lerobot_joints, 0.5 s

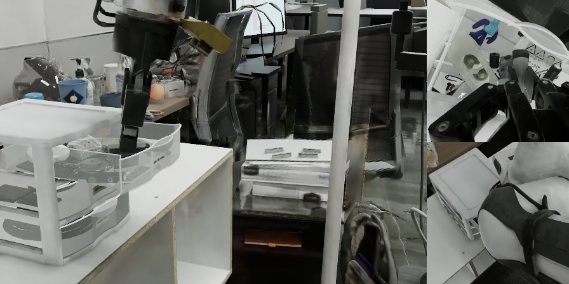R joints 2 6 -10 -131 13 145 -51, 558 -66 156, 16 9 -98, -53 85 0, 16. Camera 193 508 363, 37 -88 -30, -92 -39 0
{"j1.pos": 1.7, "j2.pos": 6.1, "j3.pos": -10.2, "j4.pos": -131.0, "j5.pos": 12.9, "j6.pos": 145.1, "j7.pos": -51.0, "grip.pos": 18}

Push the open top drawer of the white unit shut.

{"j1.pos": 2.0, "j2.pos": 6.1, "j3.pos": -10.3, "j4.pos": -130.7, "j5.pos": 12.0, "j6.pos": 144.6, "j7.pos": -50.1, "grip.pos": 30}
